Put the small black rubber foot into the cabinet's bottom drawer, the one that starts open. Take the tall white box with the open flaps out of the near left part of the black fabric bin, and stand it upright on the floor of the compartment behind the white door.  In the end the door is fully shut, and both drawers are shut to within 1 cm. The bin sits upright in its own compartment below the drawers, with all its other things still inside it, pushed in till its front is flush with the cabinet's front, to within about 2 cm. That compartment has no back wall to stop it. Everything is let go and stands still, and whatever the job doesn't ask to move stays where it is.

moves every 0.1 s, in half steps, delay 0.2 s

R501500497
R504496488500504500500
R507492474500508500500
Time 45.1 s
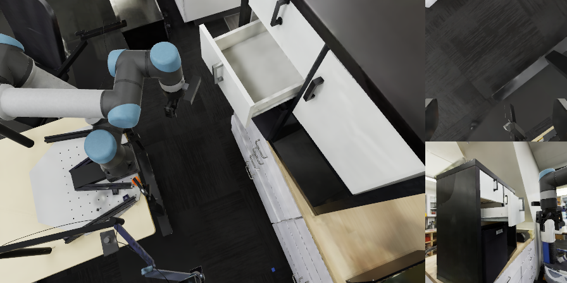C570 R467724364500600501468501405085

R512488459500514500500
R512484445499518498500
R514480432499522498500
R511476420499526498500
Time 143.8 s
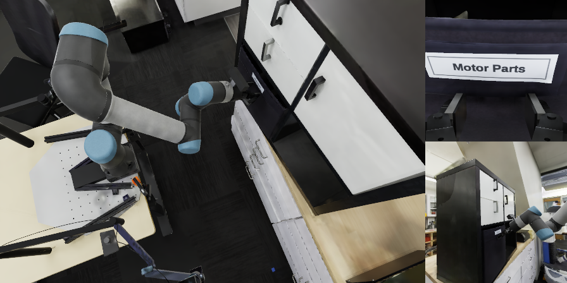C570 R541738390572557540548500412045

hold
hold
R500498500
R497496499
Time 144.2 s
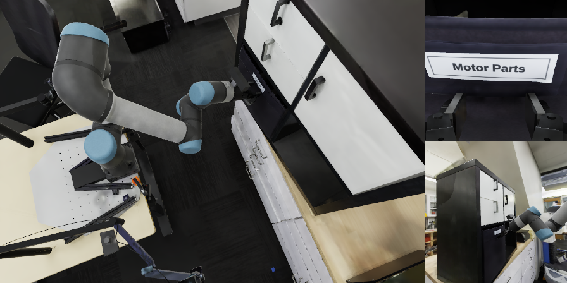C570 R541738391572557540548500412045

R492492495500500500540
R488490493500500500540
R482486490500500500539
R479484490500500500527
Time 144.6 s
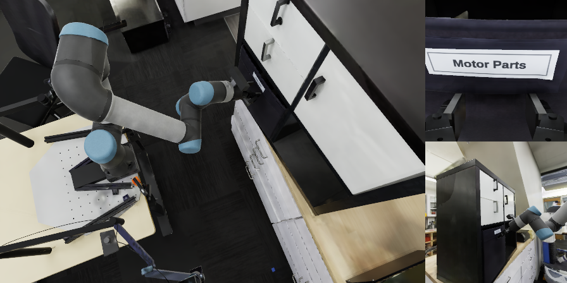C570 R541738390572557540548500412052

R478484488500500500515
R480484487
R485490491
R491496494
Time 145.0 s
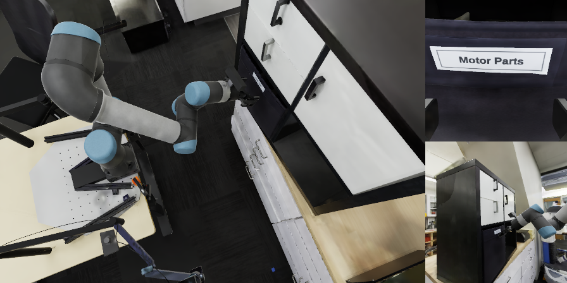C570 R538735389572557540548500412085

R496500498
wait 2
R497490481502502496500
R489466438510510486500
R473434387518518472500
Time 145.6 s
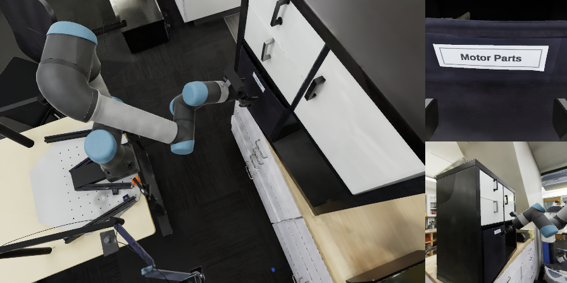C570 R536734388572557540548500412085

R449412357522524460500
R430410360518522458500
R425426389511518462500
R443454432506512475500
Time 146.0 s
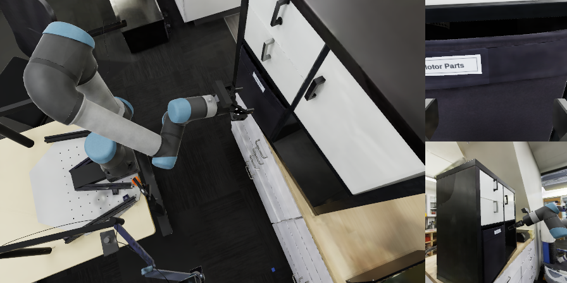C570 R529720365587535535537502407085

R472480471501506487500
R493494493
hold
hold
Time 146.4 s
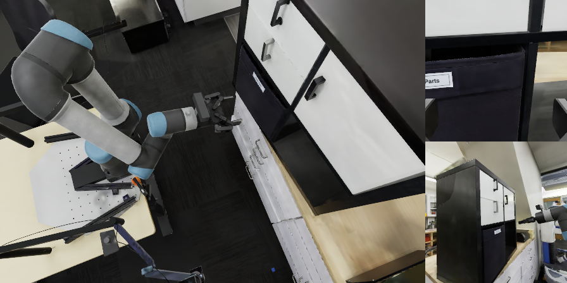C570 R521714356592525531532500405085

hold
hold
hold
hold
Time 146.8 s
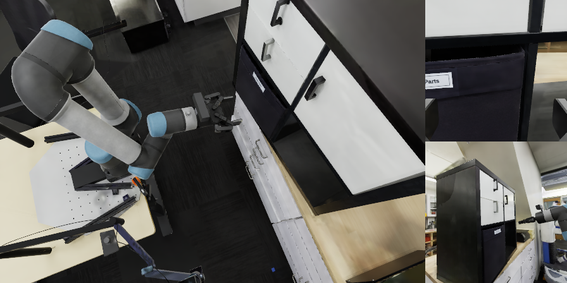C570 R521714356592524531532500405085

hold
hold
hold
hold
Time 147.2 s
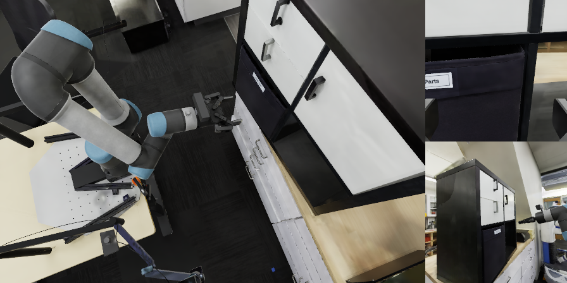C570 R521714356592524531532500405085

hold
hold
hold
hold
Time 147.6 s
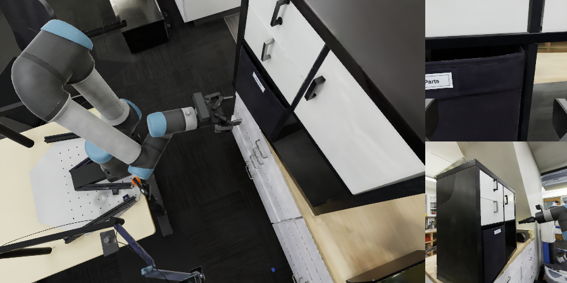C570 R521714356592524531532500405085

done
